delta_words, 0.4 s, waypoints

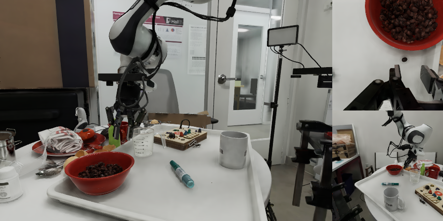R -133 180 577, -8 90 -42, -98 0 18, 31. Camera 276, 0 17 99, 100 0 0

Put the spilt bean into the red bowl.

R left 2 down 16 tipaway 1 cw 3 tipright 1 open 1
